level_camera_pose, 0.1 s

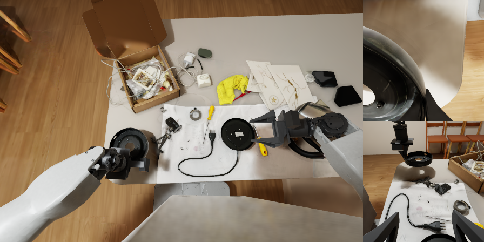R 232 561 166, -97 25 1, 1 0 100, 60. L -217 700 69, 0 100 1, -6 1 -100, 4. Base. Head 0 70. Camera 780, -1 94 34, 100 1 0
R558640292403525501501500600060 L446675267500600501494501400004 B500500500 E500500

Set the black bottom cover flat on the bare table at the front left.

R558640292403525501502501600060 L441679264499600502493502400000
